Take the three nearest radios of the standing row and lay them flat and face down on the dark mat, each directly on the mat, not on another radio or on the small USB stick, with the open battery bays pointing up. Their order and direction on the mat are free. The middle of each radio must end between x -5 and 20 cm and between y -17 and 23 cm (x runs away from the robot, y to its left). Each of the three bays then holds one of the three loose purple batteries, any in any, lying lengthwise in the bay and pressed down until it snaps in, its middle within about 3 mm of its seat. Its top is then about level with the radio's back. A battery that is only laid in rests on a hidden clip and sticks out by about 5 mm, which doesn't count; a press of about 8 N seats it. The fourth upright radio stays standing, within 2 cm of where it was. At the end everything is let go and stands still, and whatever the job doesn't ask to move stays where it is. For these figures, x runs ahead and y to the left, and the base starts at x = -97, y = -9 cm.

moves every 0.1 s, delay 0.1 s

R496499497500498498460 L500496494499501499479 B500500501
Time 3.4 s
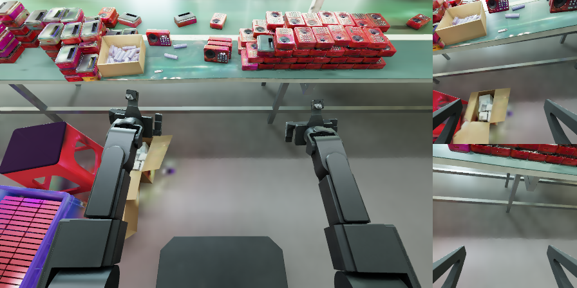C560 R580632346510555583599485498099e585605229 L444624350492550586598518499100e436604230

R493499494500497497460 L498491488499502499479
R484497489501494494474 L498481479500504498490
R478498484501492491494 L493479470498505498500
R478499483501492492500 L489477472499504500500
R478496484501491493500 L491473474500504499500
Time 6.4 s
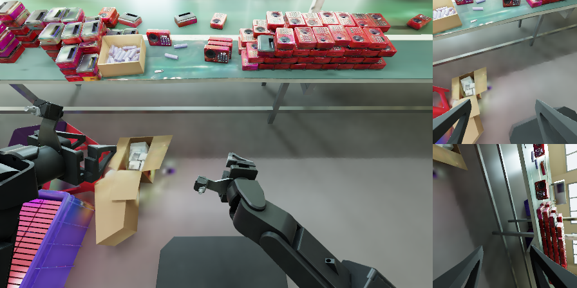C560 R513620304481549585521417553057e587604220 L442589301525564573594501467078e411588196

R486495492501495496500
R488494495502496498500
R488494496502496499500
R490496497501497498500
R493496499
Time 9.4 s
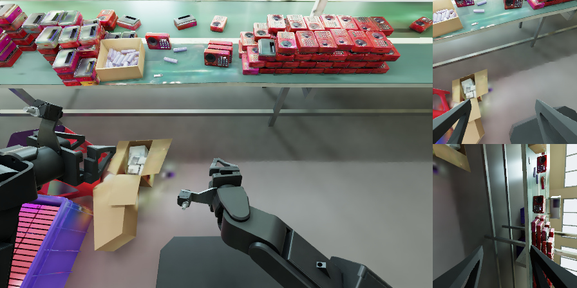C560 R501619302477550584507415553057e581606227 L438590304525564573594501467078e408590198

B520502500
B520502500
B520502500
B520502500
B520502500
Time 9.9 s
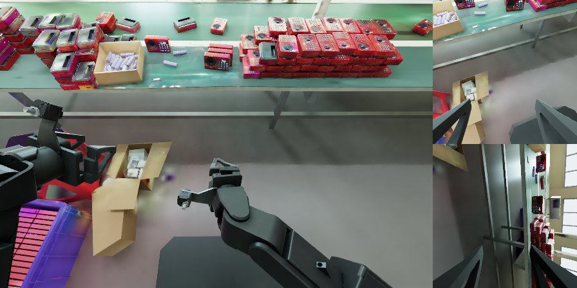C560 R498620302477550584507415553057e577607227 L435591304525564573594501467078e405590198

B520502500
B520502500
B520502500
B520502500
B521502500
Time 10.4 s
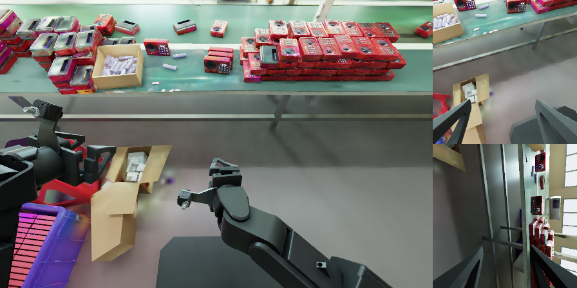C560 R502618306477550584507415553057e581605231 L439589308525564573594501467078e409588202

B521502500
B521502500
B520502500
B520502500
B520502500
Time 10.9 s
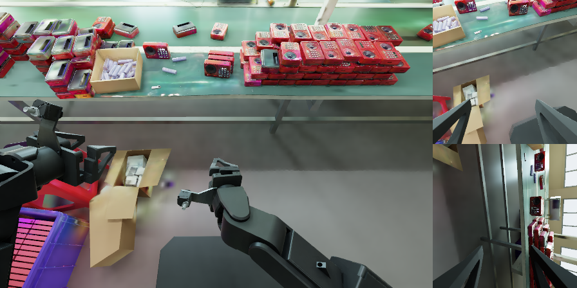C560 R498620302477550584507415553057e579607227 L435591303524564573595501468078e406591197

B520502500
B520502500
B520502500
B520502500
B520503500
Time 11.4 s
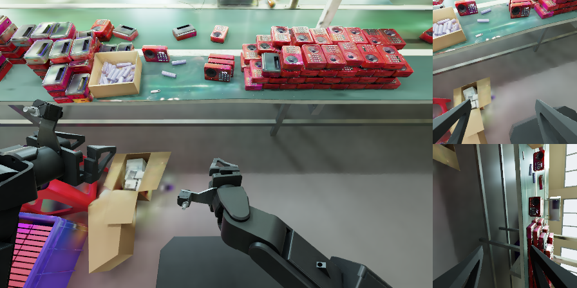C560 R503619304477550584507415553057e583606229 L440590305525564573594501467078e410589200

B520503500
B520503500
B520502500
B520502500
B520502500
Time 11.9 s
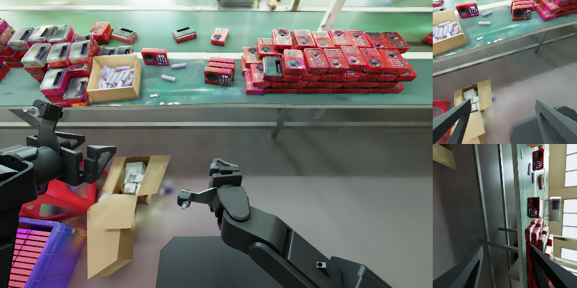C560 R499622307478550584508415552057e578609231 L436593309526564572594501466078e405593204

B520502500
B520502500
B520502500
B520502500
B521502500
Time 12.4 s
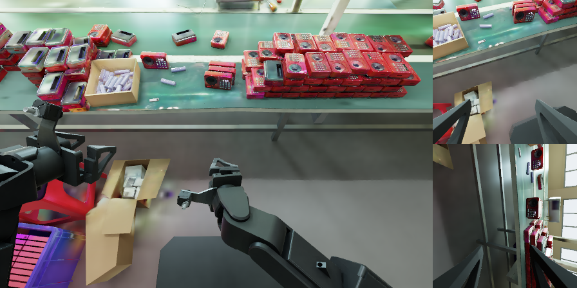C560 R498619302478550584507415553057e578606227 L435590304525564573594501467078e405590199

B521502500
B521502500
B520502500
B520502500
B520502500
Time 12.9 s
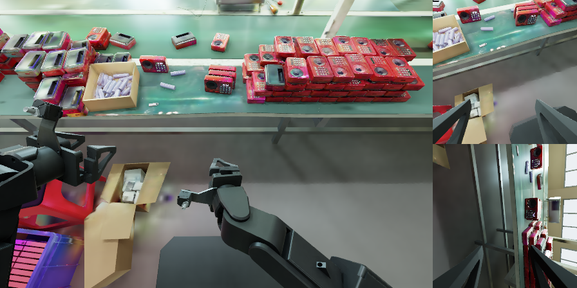C559 R497618304478550584508415553057e577605229 L434589307525564572594501466078e404589201

B520502500
B520502500
B520502500
B520502500
B520502500
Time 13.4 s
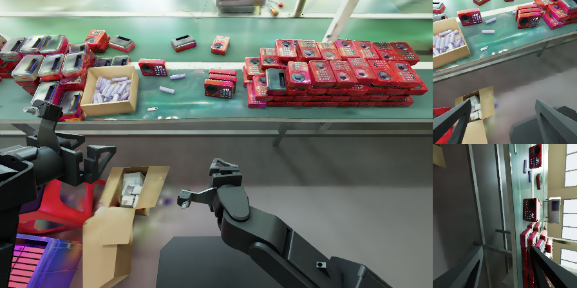C560 R500620302477550584507415553057e580607227 L437591303525564573594501467078e408590198

B520502500
B520502500
B520502500
B520502500
B520502501
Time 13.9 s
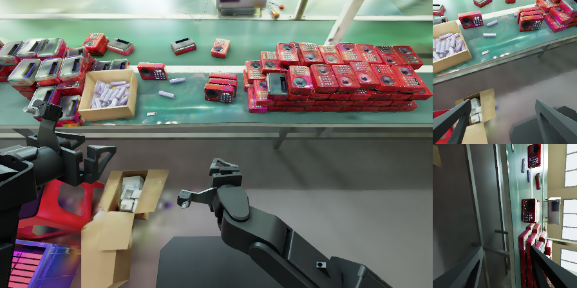C560 R499620300478550584507415553057e579607225 L436591302525564573594501467078e406591197

B520502500
B520502500
B520503500
B520503500
B520503500
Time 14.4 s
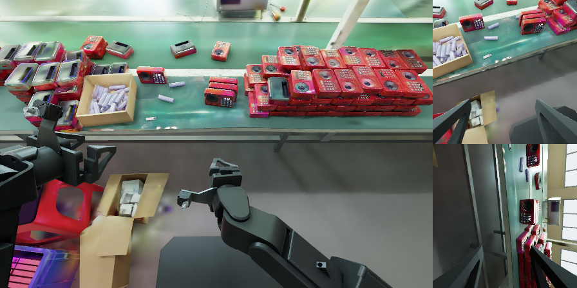C560 R503621302478550584508415552057e582608226 L440592304525564572594501466078e409591199

B521502500
B521502500
B521502500
B520502500
B520502500
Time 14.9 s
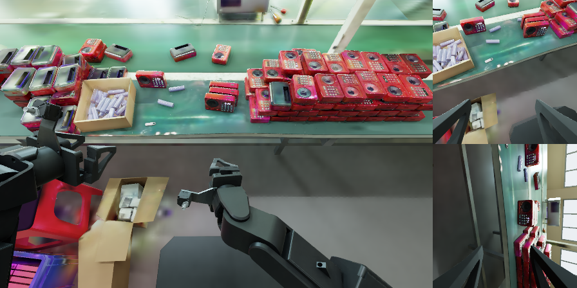C560 R498623304477550584507415553057e578610230 L435594306525564573594501467078e406593200

B520502500
B520502500
B520502500
B520502500
B520502500
